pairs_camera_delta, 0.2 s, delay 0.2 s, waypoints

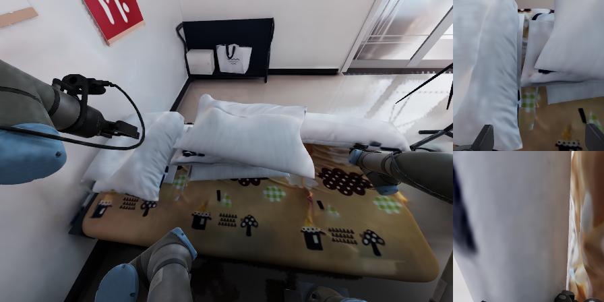R 757 -44 941, 0 -74 67, 6 67 74, 17. L -322 -48 493, 9 17 98, 99 4 -10, 88. Camera 907, -5 -63 -78

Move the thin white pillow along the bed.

R: position x=+5 y=-20 z=+18 rotation rx=-0.9 ry=-3.3 rz=-3.7 grip=-17
